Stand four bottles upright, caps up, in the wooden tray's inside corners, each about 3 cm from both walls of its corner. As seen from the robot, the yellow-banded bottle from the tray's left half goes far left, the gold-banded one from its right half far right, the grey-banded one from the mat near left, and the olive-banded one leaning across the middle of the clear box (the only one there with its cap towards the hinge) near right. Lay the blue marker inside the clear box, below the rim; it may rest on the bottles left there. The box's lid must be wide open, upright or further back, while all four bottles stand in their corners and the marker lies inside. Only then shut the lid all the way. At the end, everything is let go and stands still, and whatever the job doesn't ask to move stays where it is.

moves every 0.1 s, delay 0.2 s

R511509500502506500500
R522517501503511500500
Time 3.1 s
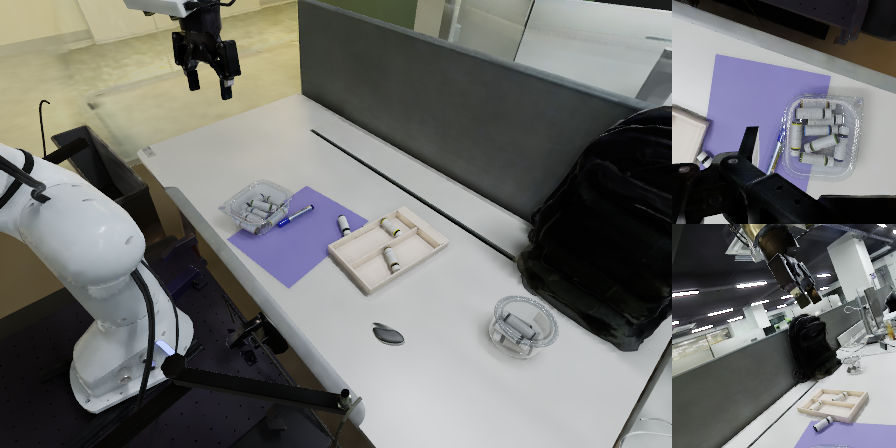C544 R439581422495598483415505553083e390507327

R543533502506522501500
R558545503507530502500
R568554503508536504500
R571558504509539506500
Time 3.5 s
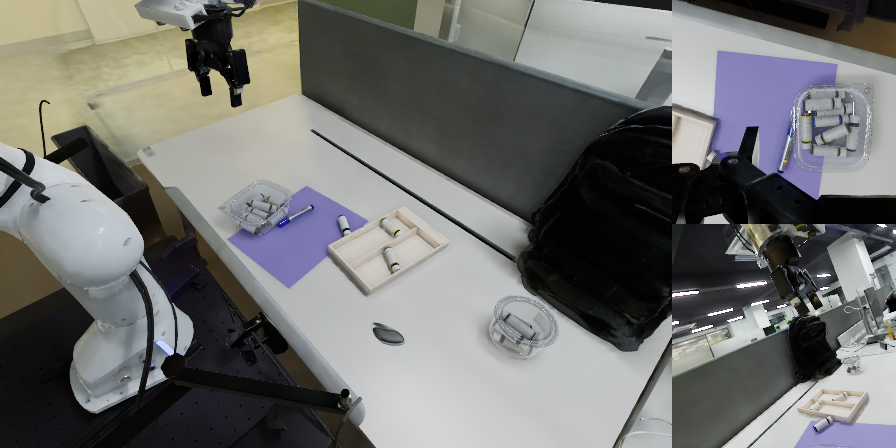C544 R448588423493599488424503565083e392506329

R572559505509540507469
R572558507508540508469
R572557508507540509471
R572557509506540510481
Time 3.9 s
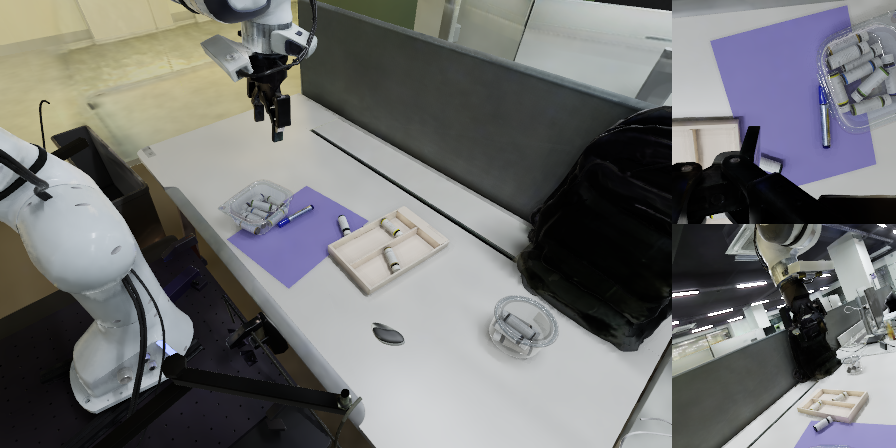C544 R470605422486599501454493589072e400505338

R574557510505540511490
R577556511505540512500
R579556512504539514500
R581557512504539515500
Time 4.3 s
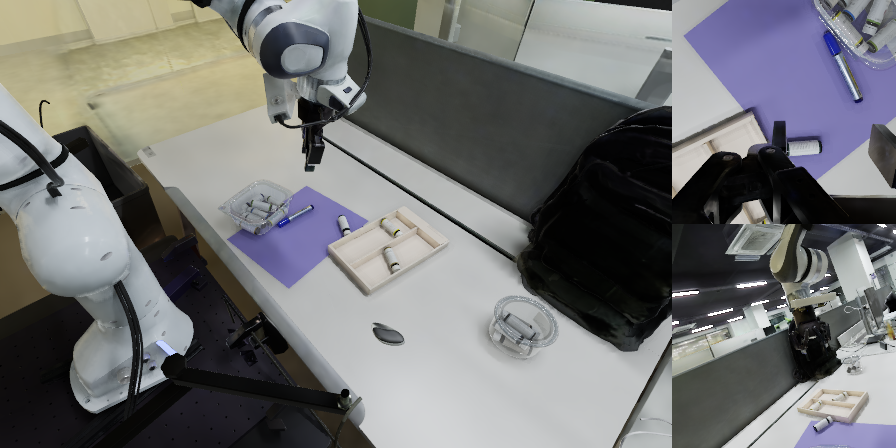C544 R490622422480597514493484599052e417505349

R583558513503538516500
R584559514503538517500
R586559515502537518500
R587559515502536519500
